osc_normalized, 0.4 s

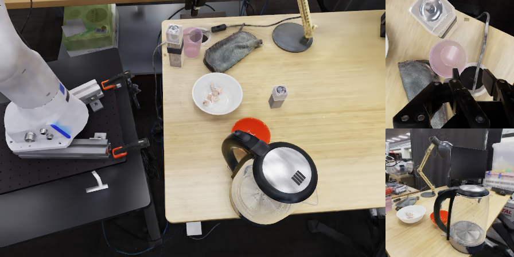R 454 235 149, -18 -14 -97, -20 97 -10, 40. Camera 260 -447 709, 13 43 -89, 96 -28 0

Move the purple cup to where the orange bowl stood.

[-0.074, -0.047, -0.302, -0.001, 0.004, 0.000, 0.09]
